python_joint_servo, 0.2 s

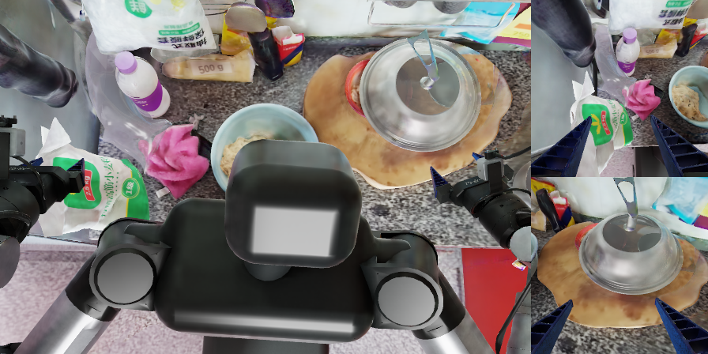R joints 53 -47 -44 -126 -111 45 -144, 253 -418 231, 77 30 -56, 37 -93 0, 103. L joints 61 46 115 -144 126 85 80, 162 383 433, 66 -1 -75, 3 -100 4, 76. Camera -5 0 1203, 20 1 -98, 6 -100 0
right.servo_j([0.927, -0.817, -0.762, -2.192, -1.938, 0.786, -2.516])
right.gripper.move(0.103)
left.servo_j([1.056, 0.800, 2.003, -2.519, 2.200, 1.481, 1.399])
left.gripper.move(0.076)

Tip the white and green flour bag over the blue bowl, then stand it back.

left.servo_j([1.061, 0.670, 2.049, -2.473, 2.235, 1.624, 1.475])
left.gripper.move(0.066)
